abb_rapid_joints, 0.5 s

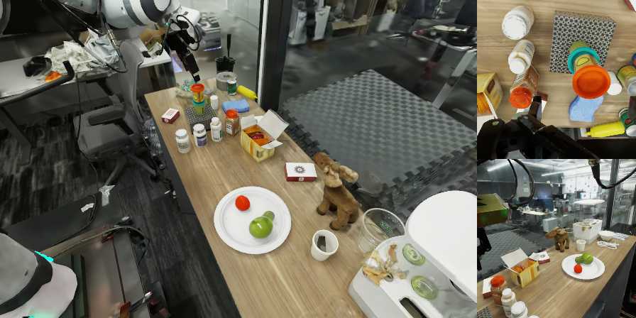R joints 34 22 6 -96 -15 127 46, 562 425 229, 23 -1 -97, 0 100 -1, 83. Camera 342 -364 644, 31 62 -72, 89 -45 0
MoveAbsJ [34.3,22.1,6.3,-96.3,-15.1,127.4,46.3], vmax, fine, tool0;
g_MoveTo 82.6;

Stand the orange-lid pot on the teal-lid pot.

MoveAbsJ [34.1,19.6,6.8,-97.9,-13.4,125.9,46.1], vmax, fine, tool0;
